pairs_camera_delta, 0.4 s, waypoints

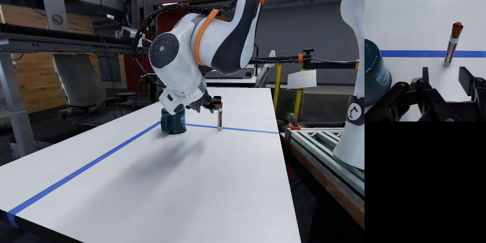R 81 -42 694, 34 29 90, 93 6 -37, 46. Camera 275, -3 -96 -29

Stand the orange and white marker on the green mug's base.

position x=+39 y=-15 z=+7 rotation rx=-0.8 ry=-0.5 rz=+1.4 grip=+1
